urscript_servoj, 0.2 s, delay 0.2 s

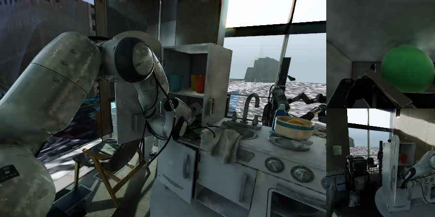R joints -5 37 -4 -108 2 204 0, 807 -119 -54, 84 -13 -52, 16 99 0, 81. Camera -73 -353 266, 86 46 -24, 48 -88 3
servoj([-0.0888, 0.6410, -0.0624, -1.8912, 0.0271, 3.5636, 0.0001])
rq_move(24)

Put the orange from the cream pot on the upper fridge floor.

servoj([-0.0715, 0.4192, -0.0721, -2.2162, 0.0301, 3.6530, -0.0055])
rq_move(26)
